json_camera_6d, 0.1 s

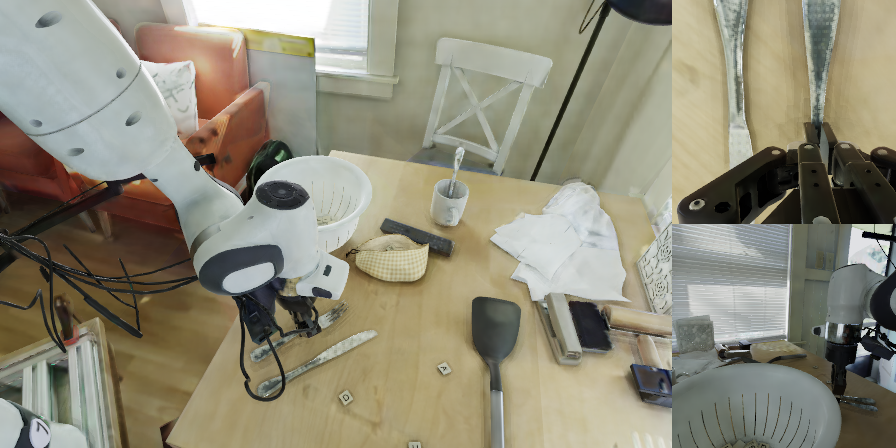R -66 204 733, 2 71 70, -50 -60 63, 7. Camera 688, -2 -72 -70
{"arm": {"position": [-0.066, 0.204, 0.733], "rotation": [-0.868, 0.361, -0.342, -0.496, -0.601, 0.626], "gripper": 0.007}}

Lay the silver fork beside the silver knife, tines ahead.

{"arm": {"position": [-0.059, 0.210, 0.745], "rotation": [-0.867, 0.359, -0.346, -0.498, -0.599, 0.627], "gripper": 0.000}}
